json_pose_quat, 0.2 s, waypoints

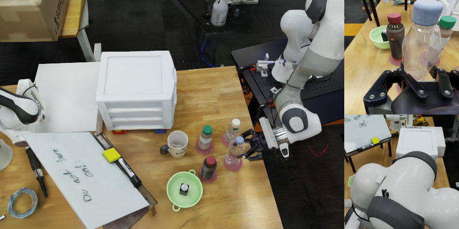R 463 346 121, 84 -15 -52, -19 -98 -2, 55. Camera 888 728 1255, -16 -49 -86, -95 32 0
{"arm": {"position": [0.463, 0.346, 0.121], "rotation": [0.037, 0.866, -0.090, 0.490], "gripper": 0.055}}

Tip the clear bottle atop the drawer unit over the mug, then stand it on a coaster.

{"arm": {"position": [0.469, 0.352, 0.104], "rotation": [0.055, 0.861, -0.089, 0.498], "gripper": 0.015}}
